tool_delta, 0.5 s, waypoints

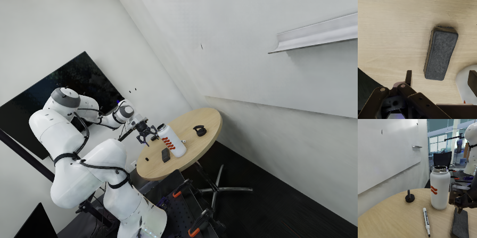R -495 439 1026, 7 97 -24, 96 0 28, 76. Camera 566, -22 34 91, 84 55 0

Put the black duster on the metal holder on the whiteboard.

R506520595504492514499
